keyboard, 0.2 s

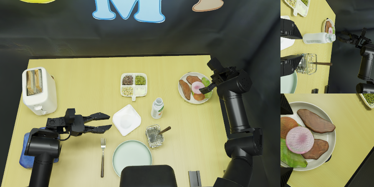R 384 1111 594, -30 91 27, 67 1 74, 108. L -139 987 327, 88 41 25, 27 0 -96, 37. Camera 1205, 1 90 44, 100 -1 0

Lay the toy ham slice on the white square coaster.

L> a28 w2 q2
